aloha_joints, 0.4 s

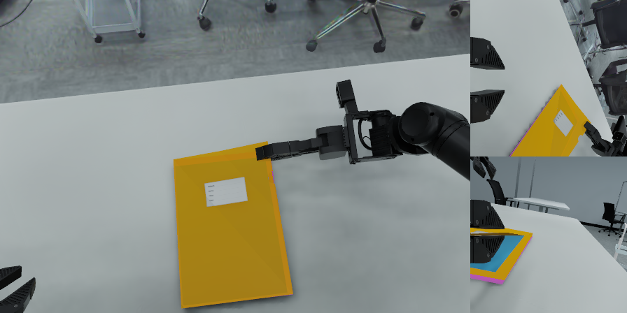R joints -59 -49 80 -68 -113 48 42, 465 -81 60, 4 97 -25, 18 -25 -95, 9. L joints -5 136 -85 -130 62 -52 -10, 241 357 159, 60 -51 -62, -65 -76 0, 29. Camera 165 12 770, 39 -4 -92, -11 -99 0
[-0.082, 2.366, -1.485, -2.270, 1.079, -0.915, -0.181, 0.27, -1.030, -0.849, 1.388, -1.183, -1.965, 0.842, 0.741, 0.08]

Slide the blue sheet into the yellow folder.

[-0.082, 2.366, -1.485, -2.270, 1.079, -0.915, -0.181, 0.28, -1.121, -0.883, 1.400, -1.138, -2.008, 1.007, 0.648, 0.11]
